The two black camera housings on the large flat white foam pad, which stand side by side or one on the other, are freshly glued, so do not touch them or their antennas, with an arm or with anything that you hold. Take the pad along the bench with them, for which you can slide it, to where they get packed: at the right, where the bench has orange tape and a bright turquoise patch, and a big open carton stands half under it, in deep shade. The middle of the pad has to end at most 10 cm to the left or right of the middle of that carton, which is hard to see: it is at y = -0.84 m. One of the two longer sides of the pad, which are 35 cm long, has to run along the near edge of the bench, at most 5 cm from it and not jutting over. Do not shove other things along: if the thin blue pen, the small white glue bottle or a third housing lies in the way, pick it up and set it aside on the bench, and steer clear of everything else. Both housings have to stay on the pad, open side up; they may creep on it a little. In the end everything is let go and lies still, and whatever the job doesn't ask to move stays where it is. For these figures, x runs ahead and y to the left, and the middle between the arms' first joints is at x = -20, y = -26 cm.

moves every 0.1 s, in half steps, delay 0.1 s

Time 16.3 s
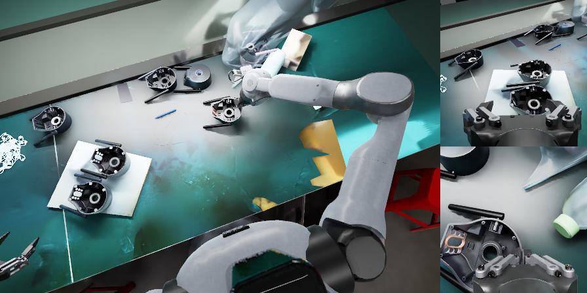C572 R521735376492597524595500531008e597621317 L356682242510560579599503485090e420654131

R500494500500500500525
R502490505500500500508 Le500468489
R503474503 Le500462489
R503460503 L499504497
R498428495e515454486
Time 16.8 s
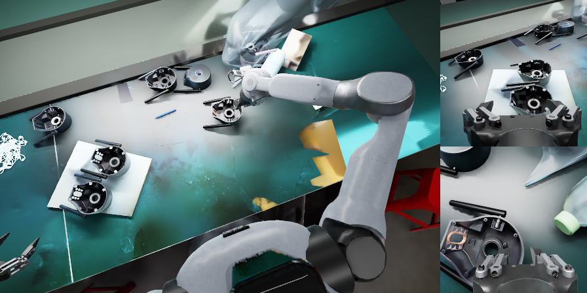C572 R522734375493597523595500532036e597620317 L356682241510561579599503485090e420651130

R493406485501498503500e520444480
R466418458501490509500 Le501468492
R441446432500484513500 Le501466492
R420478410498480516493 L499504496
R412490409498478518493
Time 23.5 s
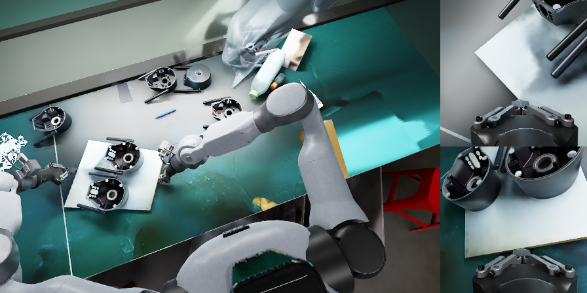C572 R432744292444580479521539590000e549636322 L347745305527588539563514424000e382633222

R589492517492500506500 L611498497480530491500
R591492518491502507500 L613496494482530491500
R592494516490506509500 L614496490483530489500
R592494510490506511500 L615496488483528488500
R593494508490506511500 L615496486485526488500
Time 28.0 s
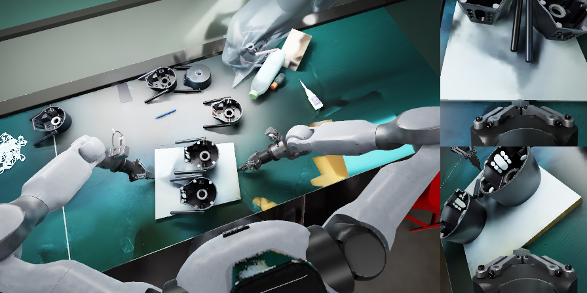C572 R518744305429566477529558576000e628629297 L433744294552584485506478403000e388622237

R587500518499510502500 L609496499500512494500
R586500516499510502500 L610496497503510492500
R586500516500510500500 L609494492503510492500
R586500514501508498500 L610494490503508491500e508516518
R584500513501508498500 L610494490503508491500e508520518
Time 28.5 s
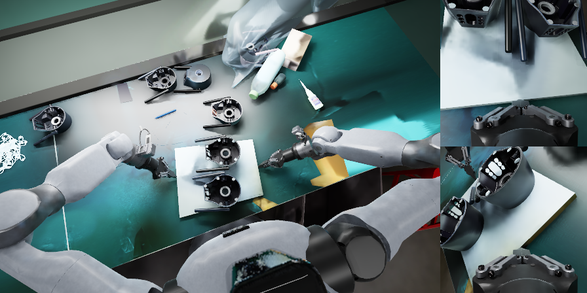C572 R538744308426565483534558574000e640629282 L453744295552583483499480402000e392622244

R585500511501510496500 L610494490506506489500
R585500511503510497500 L610494490506506489500
R579498511503510497500 L604494488506506489500
R574498514504508495500 L597494490505504491500
R557498512503506497500 L582494489503502491500
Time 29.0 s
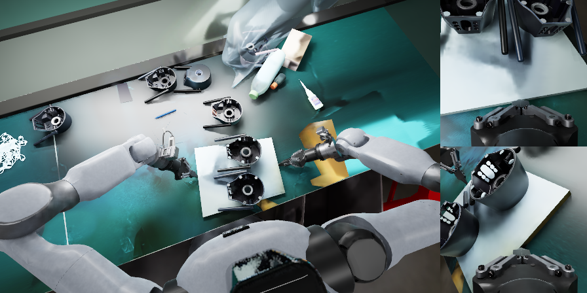C572 R561744310428568489541555573000e649632262 L475744295556582486495486401000e394626249

R545498510501506498500 L569492491503502491500
R528496506 L550494492503502492500
R516496504501502498500 L539494493
R504498499 L525494494
R497496497 L517494493
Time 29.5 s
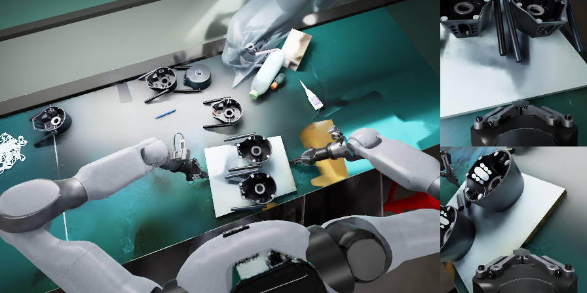C572 R572744313430571493546552572000e651635254 L487744295559580488495489401000e396628252

R495496496 L513494494
R493496495 L513494494
R493498495 L512494496
R493496495 L512494496
R493496495 L511494498
R493496495 L510494497
R499498497 L518494498
R505498498499502502500 L524494498503500497500
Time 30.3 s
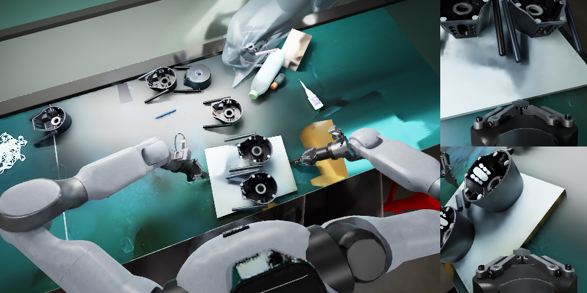C572 R573744313430571494546552572000e651635253 L488744295559580488494489401000e397628252

R521498501500502500500 L540494500504500495500
R535498502501504498500 L553494500505502493500
R554500509503506497500 L573494503507502492500
R566500511504506495500 L587494506508500490500
R579500518505508493500 L598494510510500489500
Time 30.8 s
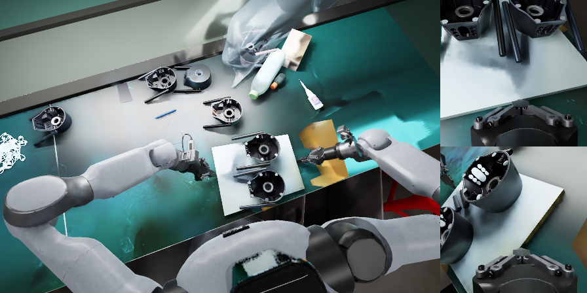C572 R582744315432573498550549572000e652636248 L498744297561579492495494400000e399630255

R583500523503510491500 L603494514510500489500
R586500527505510491500 L605494516510498489500
R585500529505508491500 L605494521511498487500
R584500528505508491500 L603494522511498487500
R585500530505508491500 L601494528510498489500e550522544
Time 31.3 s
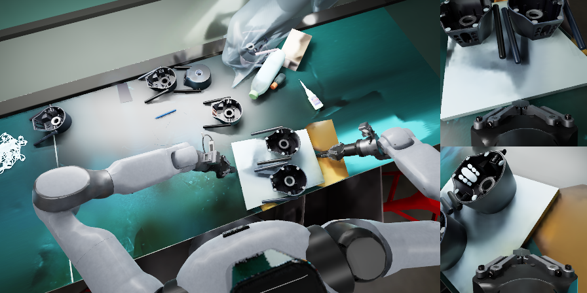C572 R605744322439579507559540570000e652636242 L520744303567574502498504400000e406637263

R584500528505508491500 L601494528512496490500e554518545
R584500528505508491500 L600494529512498490500
R582500527505508491500 L599494525511498487500
R584502528507508492500e499508508 L600494529511496487500
R583502530507506492500e500508513 L599494527510496489500e561528532
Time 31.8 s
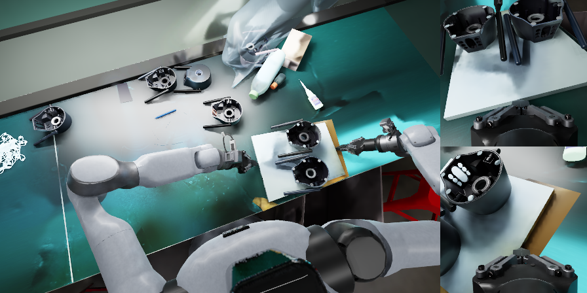C572 R627744331447583517568529567000e652636243 L543744311572568512503514401000e419644272

R585502530505508493500 L601494528512496490500e566524534
R579502528505506493500 L593494525512498490500
R572502524505506493500 L586494522508498488500
R557502518502504494500 L569494521508498490500
R546502514502504494500 L558494517506498494500
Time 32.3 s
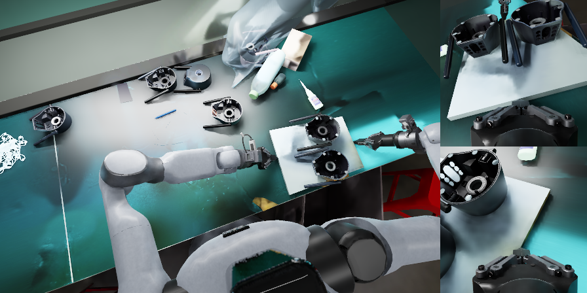C572 R648744338454585525574520564000e652636247 L564744318577561521508523403000e432651279

R527502508 L541494510504498495500e534502512
R516502504 L530494504e526496511
L516494502
R497502497 L510494501
R493502495 L506494500
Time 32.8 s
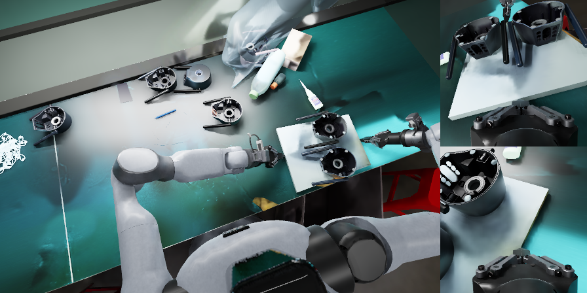C572 R654744340457586527576518563000e651636251 L570744320577559523510525404000e438652281

R493502495 L507494498
R493502495 L507494498
R493502495 L507494498
R493502495 L507494498
R493502495 L507494498
R499500497 L501494498
R506500500 L494494498
R523476500 L467478492
R543454498 L443464488
R554430498503502499514 L427450484502500501514
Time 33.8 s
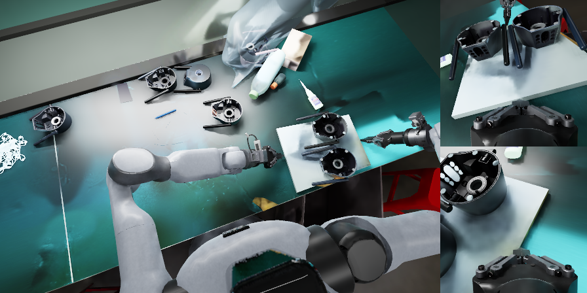C572 R657741340456586526574519564000e651636252 L567741319578558523510525404000e435650280

R557420491503504499506 L425440477500500500506
R545430493502504501516 L439450480500502500515
R534448495502502501511 L454462486500502500511e460454481
R525466496501502498526 L468474489500500500526e474464489
R521474495501502498519 L471482492501500503520
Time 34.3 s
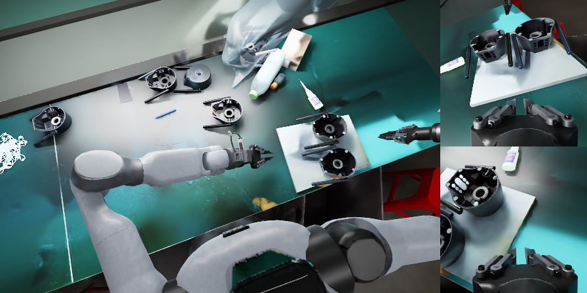C572 R667726338456586527575518564018e652636247 L553729316579557523510525404018e421639274

R515478495500500500529e501484504 L477488492499500502529
R515482495500502500520e500482506 L479490493499500502520
R517484493498502499529 L477490494499500502529
R514482497498500499520 L477488494500500500520
R514484497498500499529 L478490496500500500528
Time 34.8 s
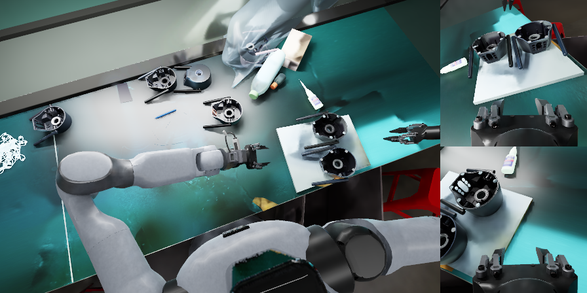C572 R670720337456585528575518564055e652634246 L549725314578557523510525404055e417634272

R511482498500500500520 L479490493499500502519
R511488498500502500519 L482492496499500502519
R509492499501502498510 L486496497499500502510
R508496496498500499505 L490500499500500500506
Re500488506 L494502498
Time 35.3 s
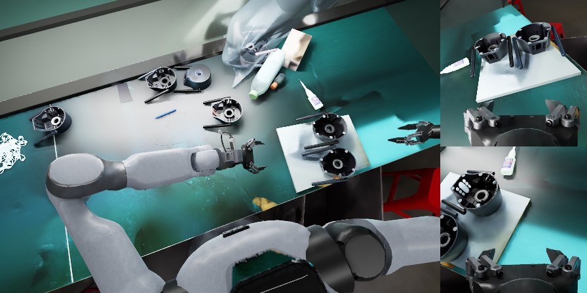C572 R672717336456586527575518564089e652634247 L545722314578557523510525404088e414632270

Re501488504 L494504498
R503504497 L494506498
R502502501 L494506498
L496504499
hold
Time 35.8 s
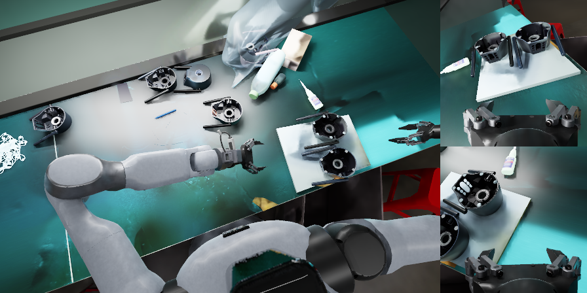C572 R672716336456586527575518564089e652633248 L544722314578557523510525404089e413632270

hold
hold
hold
hold
hold
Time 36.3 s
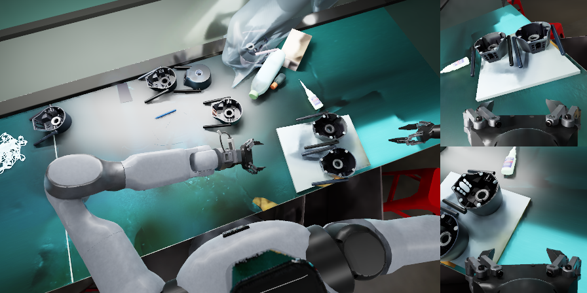C572 R672717336456586527575518564089e652633248 L544722314578557523510525404089e413632269

hold
hold
hold
hold
hold
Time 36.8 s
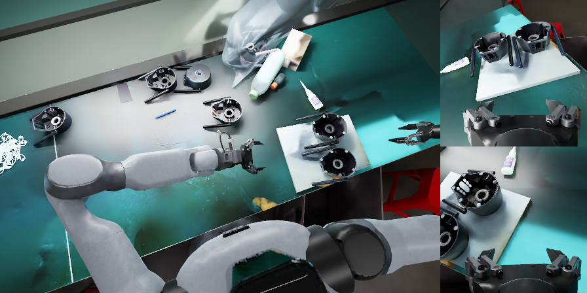C572 R672717336456586527575518564089e652633248 L544722314578557523510525404089e413632269

hold
hold
hold
hold
hold
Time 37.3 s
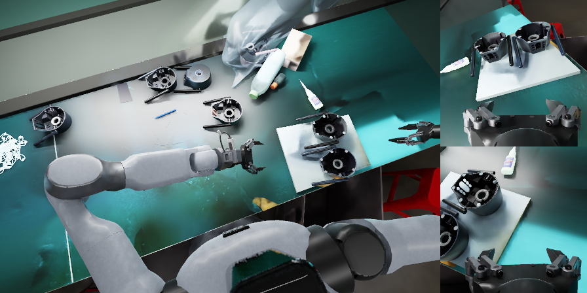C572 R672717336456586527575518564089e652633248 L544722314578557523510525404089e413632269

done
